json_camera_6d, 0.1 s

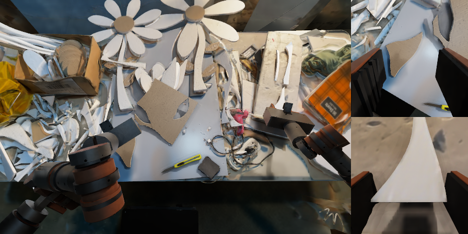R 444 -35 735, 24 -46 86, 96 22 -16, 53. L -178 61 531, -19 3 98, 83 -53 18, 41. Base. Camera 783, 1 -29 -96
{"right": {"position": [0.444, -0.035, 0.735], "rotation": [0.116, -0.862, -0.493, 0.963, 0.219, -0.157], "gripper": 0.053}, "left": {"position": [-0.178, 0.061, 0.531], "rotation": [-0.522, -0.849, -0.077, 0.831, -0.527, 0.176], "gripper": 0.041}, "base": [0.000, 0.000, 0.000]}

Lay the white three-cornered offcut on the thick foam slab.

{"right": {"position": [0.444, -0.033, 0.739], "rotation": [0.116, -0.863, -0.492, 0.963, 0.219, -0.159], "gripper": 0.049}, "left": {"position": [-0.178, 0.062, 0.530], "rotation": [-0.521, -0.850, -0.077, 0.832, -0.526, 0.175], "gripper": 0.042}, "base": [0.000, 0.000, 0.000]}
